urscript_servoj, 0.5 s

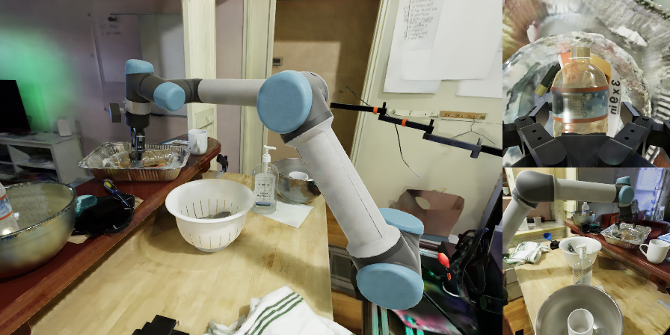R joints -196 -52 54 -108 -91 300, 820 -104 237, 25 -10 -96, 66 -71 24, 85. Camera 247 613 529, 20 -91 -37, -97 -23 4
servoj([-3.4235, -0.9041, 0.9508, -1.8837, -1.5950, 5.2376])
rq_move(1)

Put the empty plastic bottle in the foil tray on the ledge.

servoj([-3.4242, -0.9174, 0.9069, -1.8317, -1.5948, 5.2368])
